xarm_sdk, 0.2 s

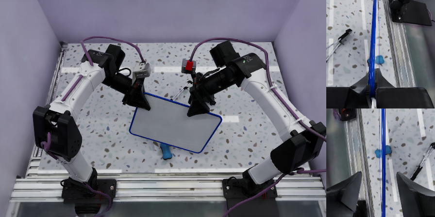R 219 -66 263, -12 79 -61, 93 -12 -34, 61. L 235 76 240, -26 -87 -41, -92 11 37, 3. Camera -185 28 969, 49 0 -87, 0 -100 0
right.set_servo_cartesian([218.6, -65.6, 262.5, -150.4, -45.9, 60.4])
right.set_gripper_position(589)
left.set_servo_cartesian([235.4, 75.8, 240.2, 138.1, -56.9, -59.7])
left.set_gripper_position(28)

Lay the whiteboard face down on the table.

right.set_servo_cartesian([212.0, -40.0, 233.0, -148.1, -43.7, 58.2])
right.set_gripper_position(193)
left.set_servo_cartesian([232.4, 74.6, 244.9, 135.0, -57.6, -57.2])
left.set_gripper_position(0)
